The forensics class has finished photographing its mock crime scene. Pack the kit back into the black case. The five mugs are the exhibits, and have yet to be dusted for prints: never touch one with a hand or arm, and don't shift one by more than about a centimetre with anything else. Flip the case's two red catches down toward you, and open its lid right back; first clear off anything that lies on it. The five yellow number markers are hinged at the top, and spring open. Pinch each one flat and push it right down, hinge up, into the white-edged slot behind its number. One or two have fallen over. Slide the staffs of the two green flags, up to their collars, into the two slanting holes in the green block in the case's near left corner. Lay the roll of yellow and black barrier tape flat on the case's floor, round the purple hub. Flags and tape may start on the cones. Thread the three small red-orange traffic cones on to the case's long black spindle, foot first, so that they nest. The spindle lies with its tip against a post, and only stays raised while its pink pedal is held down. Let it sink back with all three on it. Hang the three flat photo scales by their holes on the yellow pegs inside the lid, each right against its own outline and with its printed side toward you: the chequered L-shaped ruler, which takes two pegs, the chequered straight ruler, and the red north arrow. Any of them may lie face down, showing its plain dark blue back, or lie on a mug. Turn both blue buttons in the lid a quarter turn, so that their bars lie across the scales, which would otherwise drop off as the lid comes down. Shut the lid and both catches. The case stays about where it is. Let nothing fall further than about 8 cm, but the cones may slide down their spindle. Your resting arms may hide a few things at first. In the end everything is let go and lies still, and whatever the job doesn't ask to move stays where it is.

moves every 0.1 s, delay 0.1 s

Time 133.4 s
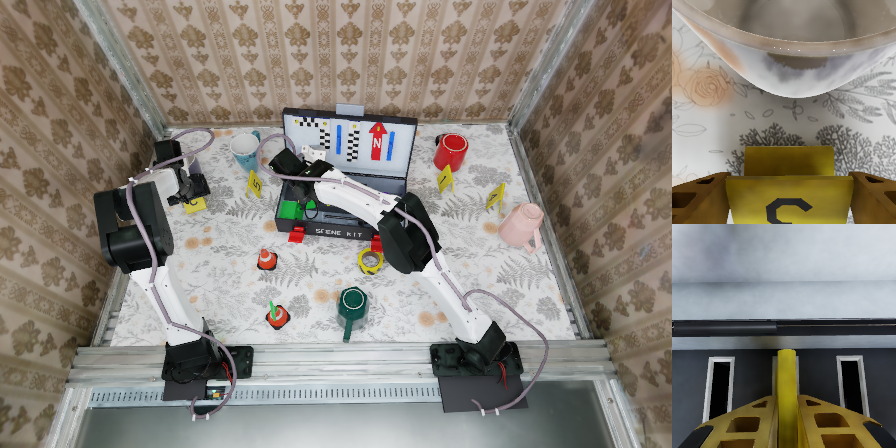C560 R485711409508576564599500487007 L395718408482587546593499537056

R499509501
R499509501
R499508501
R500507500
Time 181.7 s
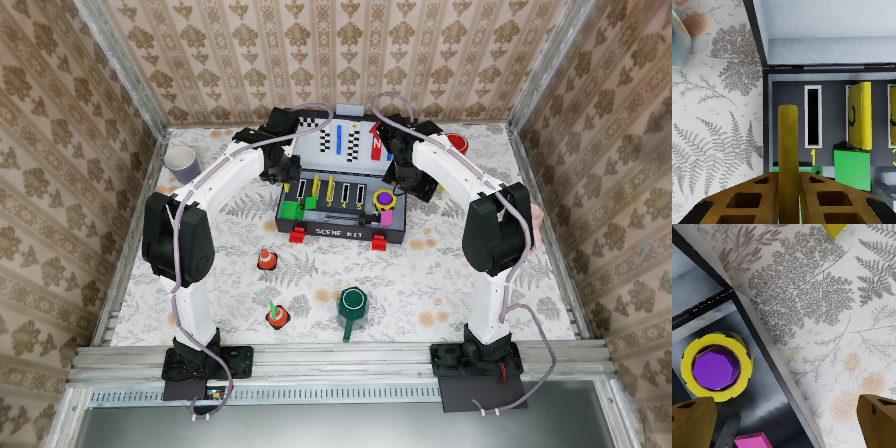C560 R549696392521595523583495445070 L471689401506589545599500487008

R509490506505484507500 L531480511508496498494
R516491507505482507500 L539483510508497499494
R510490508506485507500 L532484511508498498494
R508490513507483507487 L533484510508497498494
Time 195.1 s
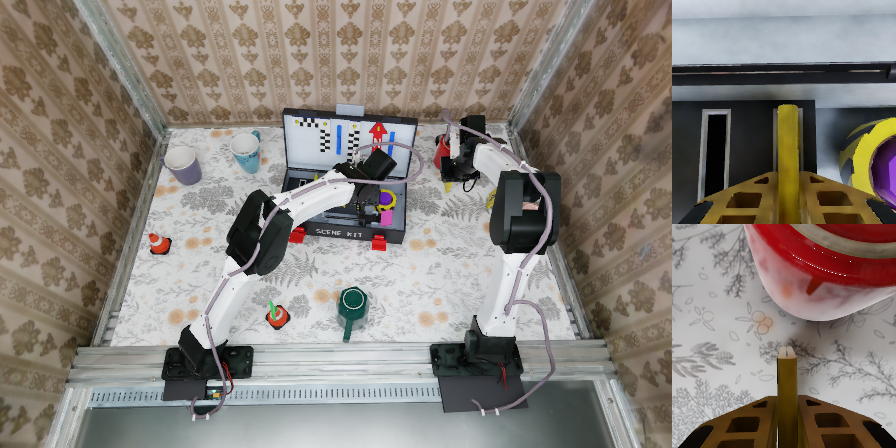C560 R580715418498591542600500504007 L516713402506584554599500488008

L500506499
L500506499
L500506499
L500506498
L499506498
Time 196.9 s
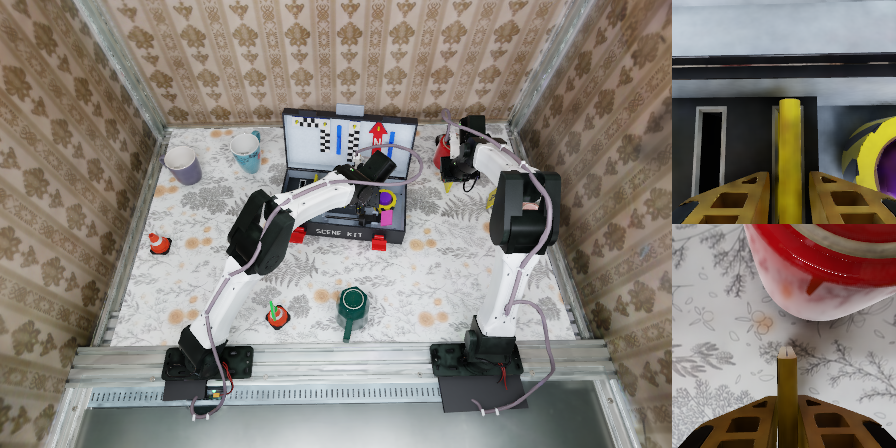C560 R580715418498591542600500504007 L516714402506584553599500488016

L501494501
L500494501
L500494501
R500488500 L500494501
R500476500 L500495501
R499465499 L500483501
R498455501 L500471501
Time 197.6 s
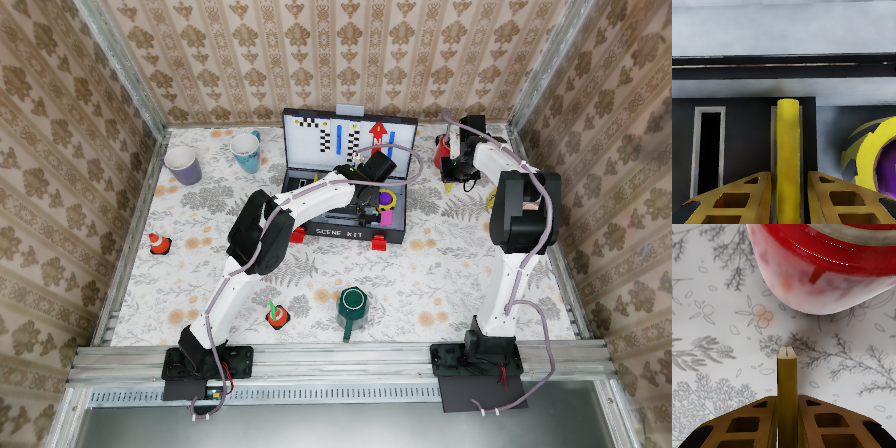C560 R580714415498593536600501503007 L516714402506584553599500488016

R492451501504501500493 L499459500
R486447501507502500493 L498449500
R478445496509503501493 L490454495
R473442492510504502493 L483460491
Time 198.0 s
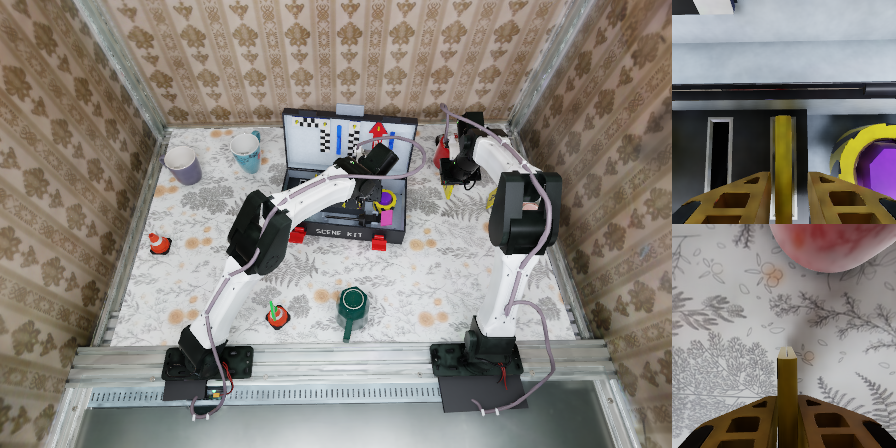C560 R576711409498596528600501503007 L517707402507584554599500488016

R473444491510505502493 L479463488499500500500
R473452485508506502493 L473459485
R473460481506506501493 L467458483500502499500
R473463479505507501493 L461459482
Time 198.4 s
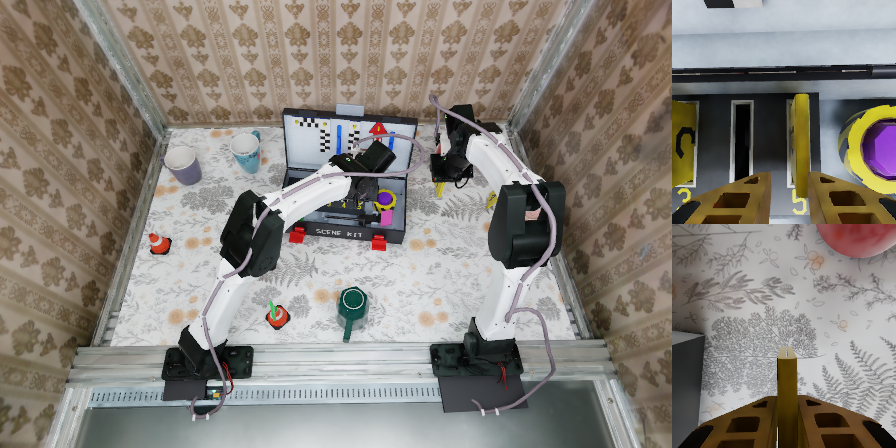C560 R567700403498596529600502501007 L511704397505586551599501488016

R481466487506506501493 L469463489
R481464488507506501493 L470464489502502498500
R480464486507507501493 L468465487502503498500
R475462481507507501493 L462465483501503498500
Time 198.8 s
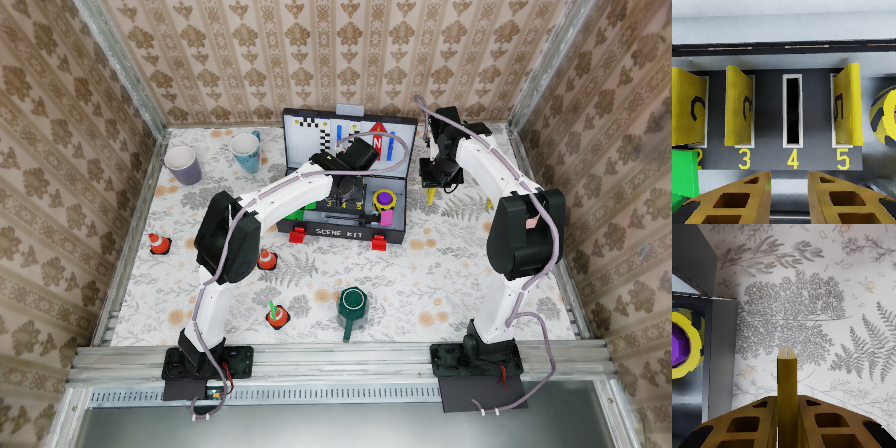C560 R559696396500597526600501498007 L501699392504587549599503488016

R479465486508506502493 L470464489503503497500
R480465485508506502493 L470462489504503496500
R480465484508507501493 L468466485503504497500
R475465480507507501493 L462469481502504498500
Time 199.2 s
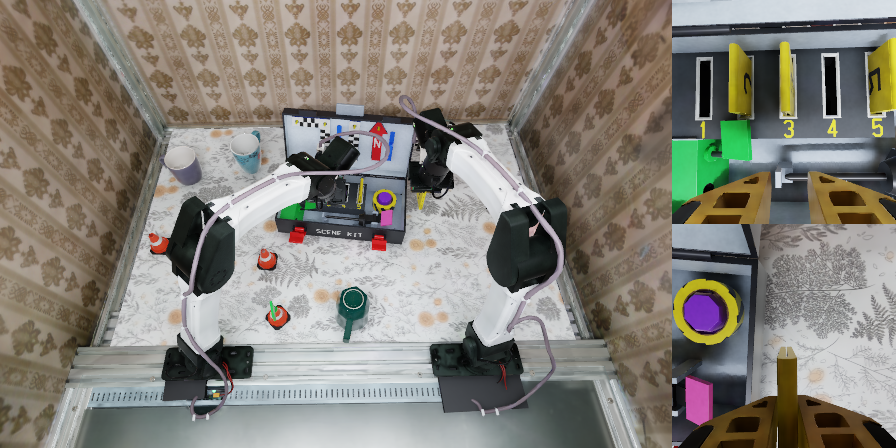C560 R552691388501597525600500495007 L491694388505588548599502487016

R478467485508506502493 L470470487503503497500
R480465486508507502493 L469470486503504497520
R480462486509508502493 L466474483502504498520
R475459483510508502493 L460476479501504498511
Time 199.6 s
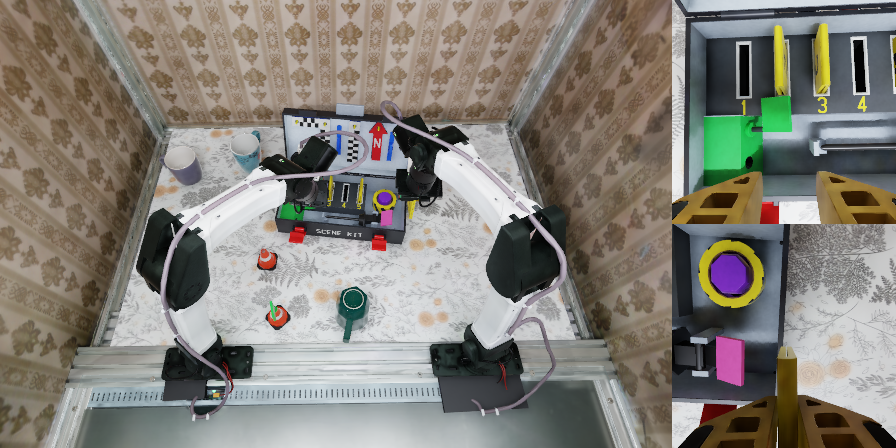C560 R544689379505598521600497493007 L481690383506588548599501486035

R477458489511506503493 L468476484502504498500
R477457490512507504493 L468477482502504498500
R477458489512508504493 L466481479501505499500
R472459484512508504493 L459484475500505500500
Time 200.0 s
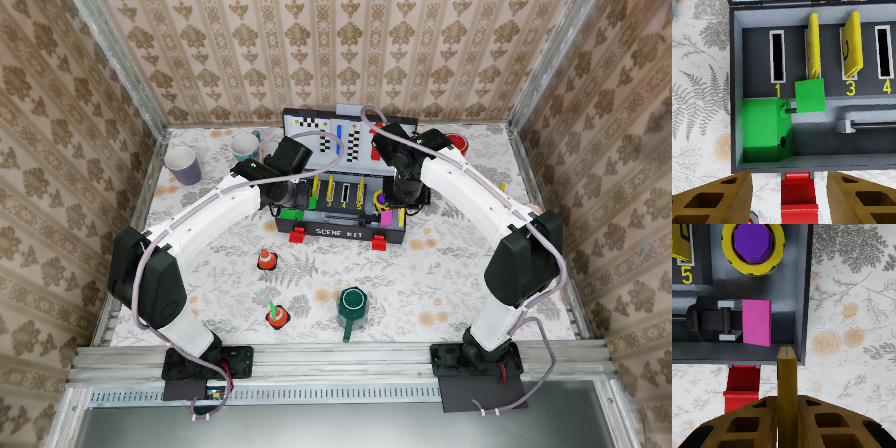C560 R536684372507597521599495491007 L471686379508587548599500485035

R476462488512506505493 L467483479500505500500
R476466489512507505493 L467484478501505499500
R475469490512508505493 L466488476501506499500
R469470487513508505493 L459491472500505500500
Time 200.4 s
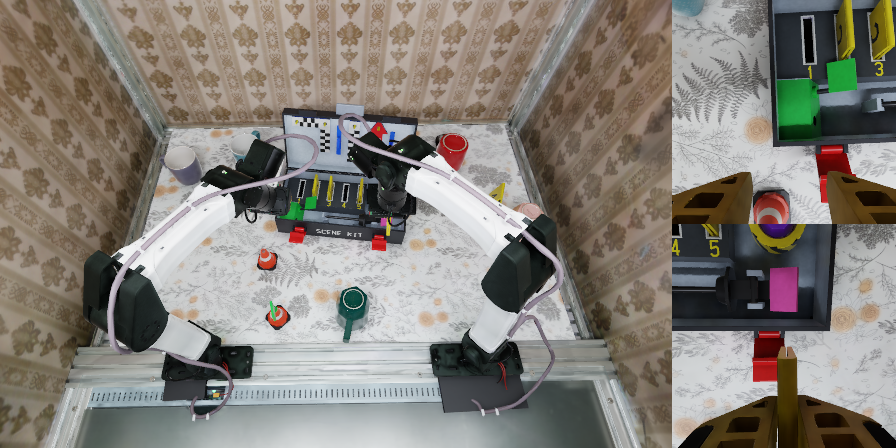C560 R528680364509597523599493488007 L460684374508587548599499484035

R473473491512507505493 L468488477501505500500
R473482494510508505493 L470488477502506500512
R471490497510508504493 L468491475502507499512
R468495497509508504493 L465493474501506500507
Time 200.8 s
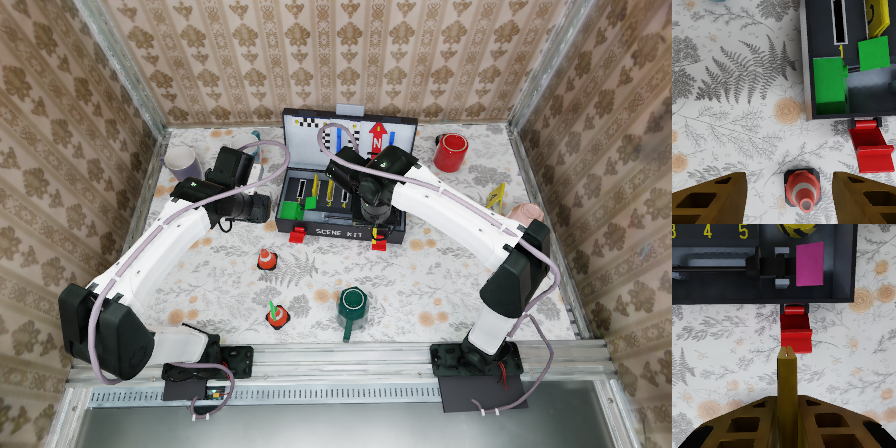C560 R519678358509596528599495485007 L448682369508587549599500484046

R462504498509506504493 L470491476502507500500
R462509501510507505493 L478491478502508500500
R463510506510507506493 L482494479501508499500
R461515510511507508493 L487495482501507499500
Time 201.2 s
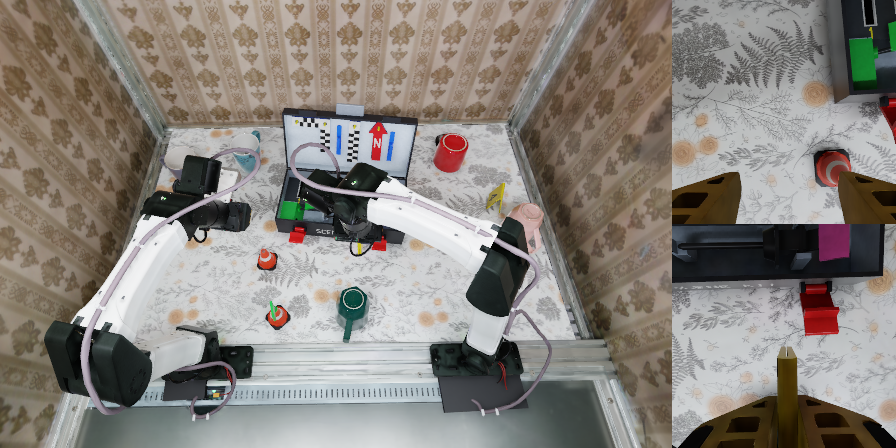C560 R511684352514595528598491484007 L438681365509586550599500483047

R459520513511506509493 L492495485501506499500
R458525514511505509493 L495495486501506499500
R466519513510504508493 L497495488501505499500
R465520513510504508493 L499495489502504499500
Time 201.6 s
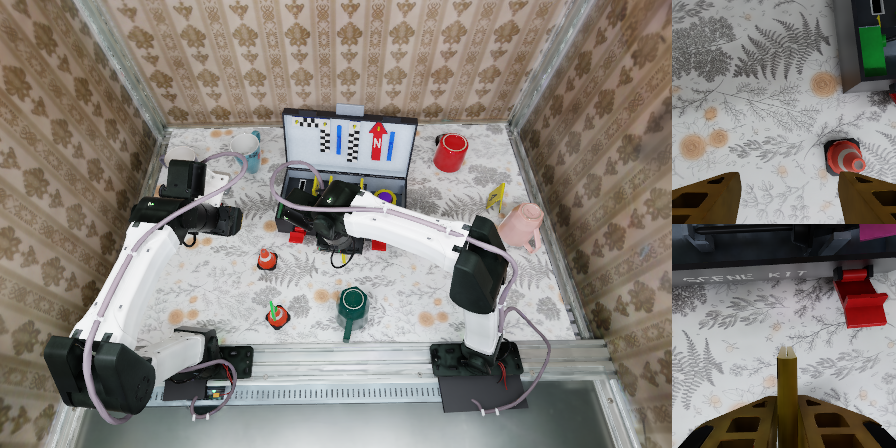C560 R502693351514594531598491481007 L435681363510586550598500481047

R464521513510504508493 L501494490502504499500
R461525513510504508493 L501494491502503499500
R468518512509503508493 L501494492502503499500
R473517513509503508493 L501494492502502499500
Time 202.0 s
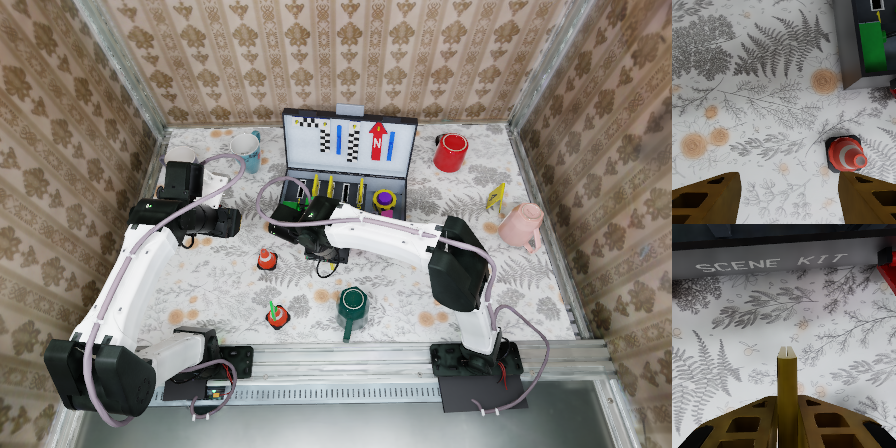C560 R496702351515593533597492479007 L435681362511586550598500479047

R477513513509503509493 L501495493
R478516513508503508493 L500497495
R479515512507502507493 L500501498
R481512512507502507493
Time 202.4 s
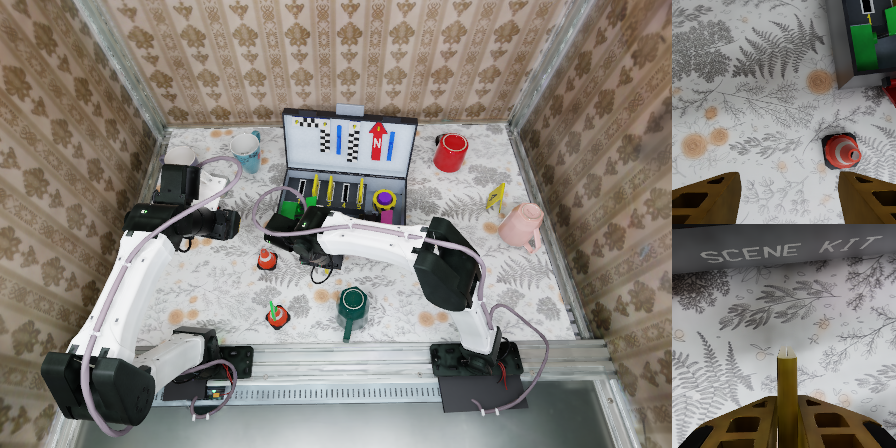C560 R493708352514593534597493478007 L435679360512585552598500478047

R484508511507502507493
R485506511507501507493
R485506511507501507493
R485506511507501506493
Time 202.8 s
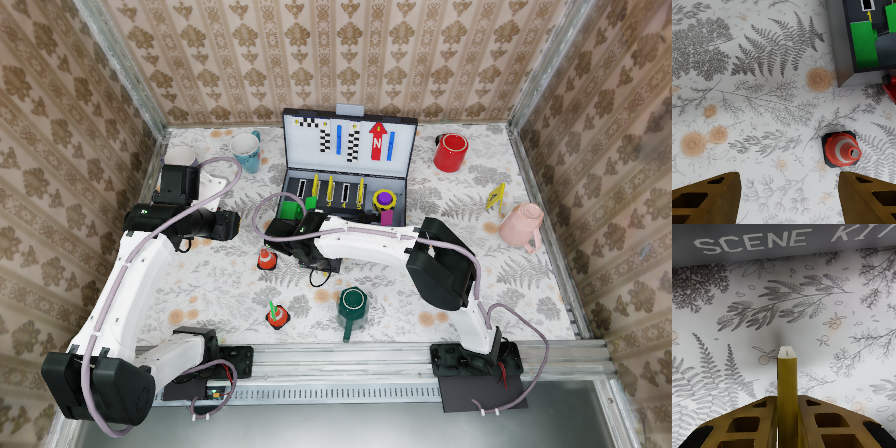C560 R493712352514593534597494477007 L435679360512585551597500478047

R485506511506501506493
R486506511506501506493
R487504510506501506493
R487501510506501506493
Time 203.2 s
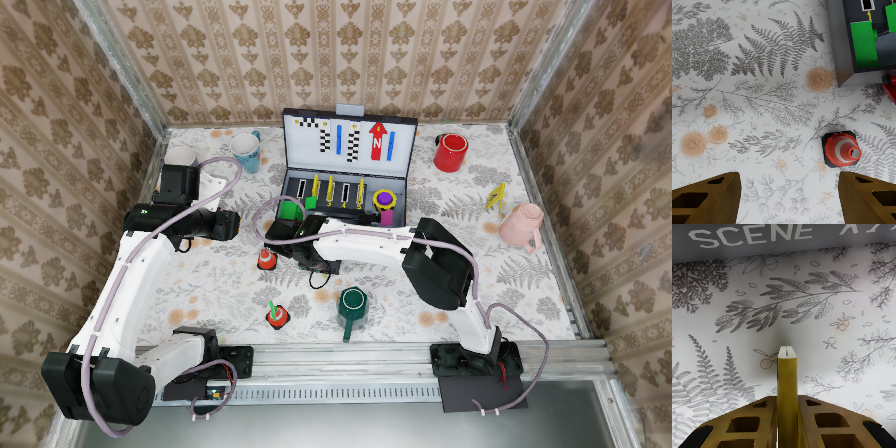C560 R493714352514593535597494477007 L435679360512585551597500478047

R486499510506501506493
R486499510506501506493
R487499510506501506493
R487499509505501506493
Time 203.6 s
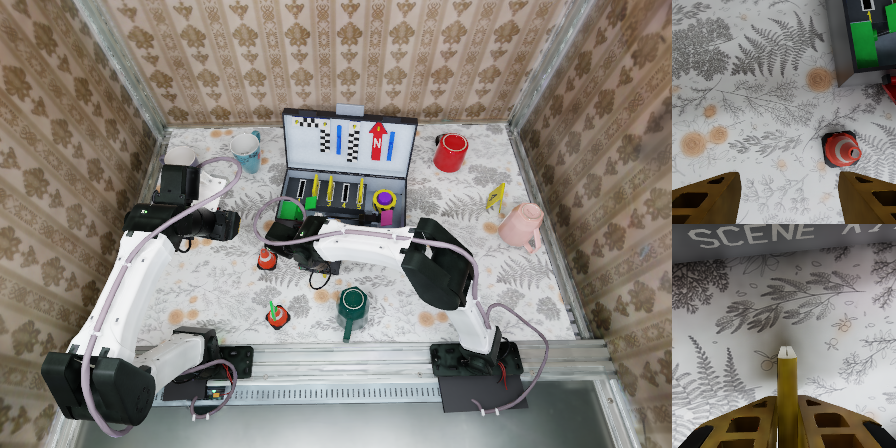C560 R492714353513592536597496477007 L435679360512585551597500478047

R489499508505501505493
R491499506504501504493
R494499504502500503493
R497499502
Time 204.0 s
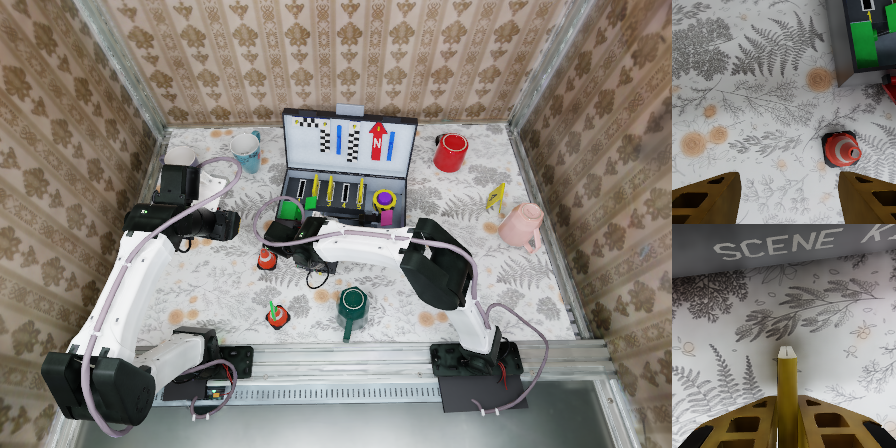C560 R489714354509592539597501476007 L435679360512585551597500478047

hold
hold
hold
R502499500
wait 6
R501499500500500499540
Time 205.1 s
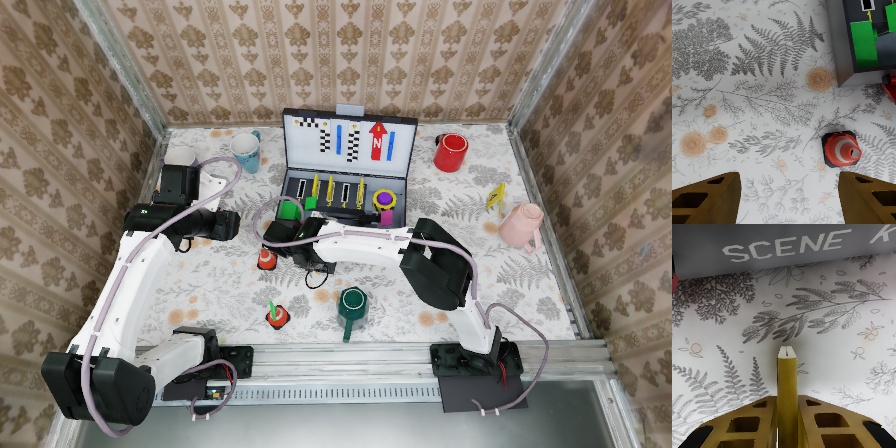C560 R489714355508591540597501476007 L435679360512585551597500478047

R501499499500500499540
R501499499500500500529
hold
hold
